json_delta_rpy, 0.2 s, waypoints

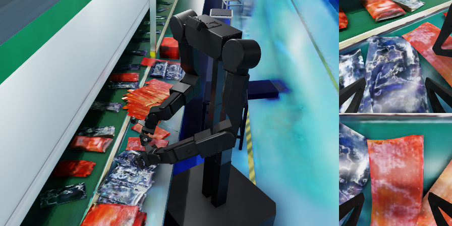R 380 -170 56, 25 -19 -95, -64 -77 -1, 99. L 464 -57 45, 25 -79 -55, -95 -30 0, 91. Base. Camera 1058 1139 1225, -44 -70 -56, -84 54 0

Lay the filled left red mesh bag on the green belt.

{"right": {"position": {"x": -1.0, "y": -3.1, "z": -5.6}, "rotation": {"roll": -0.4, "pitch": 0.4, "yaw": -0.1}}, "left": {"position": {"x": 0.9, "y": -0.2, "z": -5.9}, "rotation": {"roll": 0.1, "pitch": 0.0, "yaw": 0.1}}, "base": {"forward": -0.2, "left": -0.2, "turn_left": 0.0}}
